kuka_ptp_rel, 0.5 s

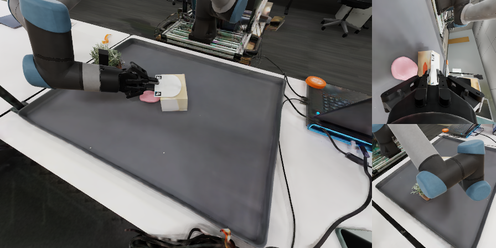R joints -199 -33 55 -46 -67 105, 595 38 77, -67 64 -37, -20 32 93, 18. Camera 921 311 408, -55 -24 -80, -43 90 3

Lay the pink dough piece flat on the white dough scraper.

PTP_REL {A1 -0.03, A2 -0.06, A3 0.07, A4 -0.06, A5 -0.07, A6 0.03}
GRIP(26.0)
